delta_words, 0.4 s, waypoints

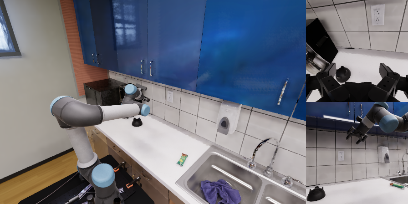R -81 467 1190, 26 56 79, 87 22 -44, 85. Camera 872, 0 38 92, 100 0 0

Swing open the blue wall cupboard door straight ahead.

R right 16 up 139 near 62 tipaway 13 cw 6 tipright 15 open 1
